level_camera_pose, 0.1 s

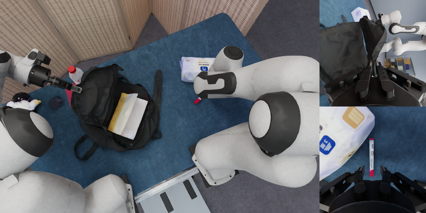R 233 953 365, -6 100 -5, 67 0 -74, 44. L -325 743 291, 90 37 -24, 30 -91 -29, 8. Camera 1036, 0 96 28, 100 0 0
R558738341494600495567500426044 L419686323590537476530409471008

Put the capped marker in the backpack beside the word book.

R559739342494600495568500427044 L419686323590537476529409471000
